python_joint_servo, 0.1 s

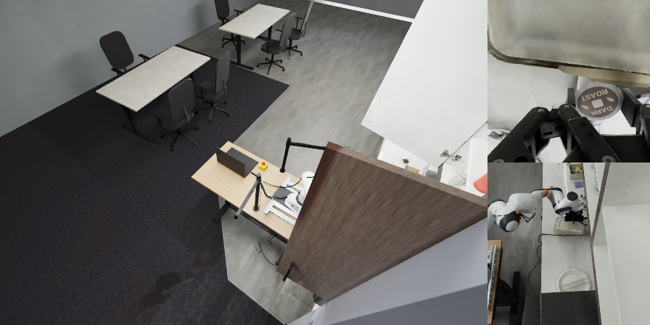R joints 40 60 -10 -68 25 137 -68, 649 472 46, 7 24 -97, -100 6 -5, 50. Camera 152 -1082 1880, -37 50 -78, 81 59 0
arm.servo_j([0.705, 1.048, -0.167, -1.185, 0.441, 2.384, -1.191])
arm.gripper.move(0.050)

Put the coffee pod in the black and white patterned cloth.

arm.servo_j([0.704, 1.066, -0.168, -1.156, 0.439, 2.372, -1.188])
arm.gripper.move(0.010)
